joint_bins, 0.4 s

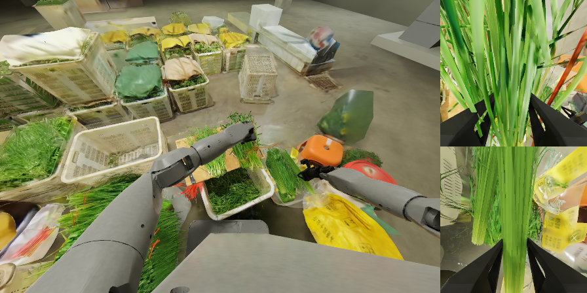R joints -36 -66 84 67 -63 -20 16, 475 -545 302, 30 14 -94, 42 -91 0, 43. L joints 51 10 -73 -65 121 23 -56, 662 -139 472, 30 -25 -92, 12 -95 30, 53. Torso joints -606. Base. Camera 162 59 1176, 54 -1 -84, 0 -100 1

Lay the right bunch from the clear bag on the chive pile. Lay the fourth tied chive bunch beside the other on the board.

128 128 128 128 128 128 128 95 128 104 122 174 125 128 134 120 128 128 128 128
